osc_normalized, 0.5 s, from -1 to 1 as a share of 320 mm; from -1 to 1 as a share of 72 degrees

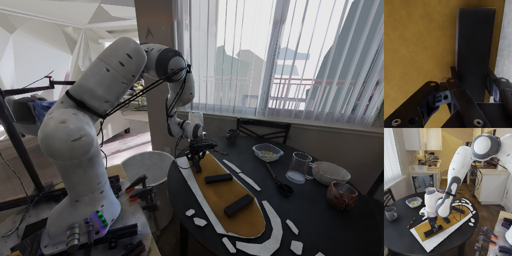R 545 168 26, 1 -1 -100, -94 35 -1, 37. Camera 57 -507 627, 52 76 -39, 83 -56 0

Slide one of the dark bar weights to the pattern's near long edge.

[0.000, 0.002, 0.000, 0.000, 0.000, 0.000, 1.00]
